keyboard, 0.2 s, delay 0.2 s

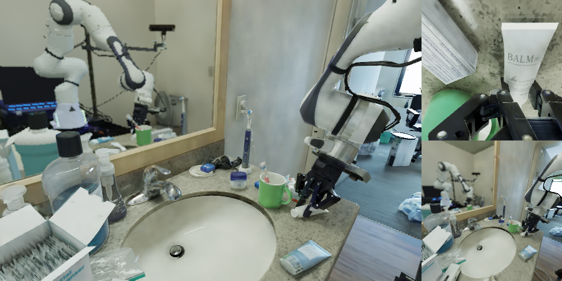R 278 392 540, -40 90 -15, 36 0 -93, 28. Camera 411, 1 33 94, 100 -4 0

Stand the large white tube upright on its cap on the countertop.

> d2 r15 s6 x28
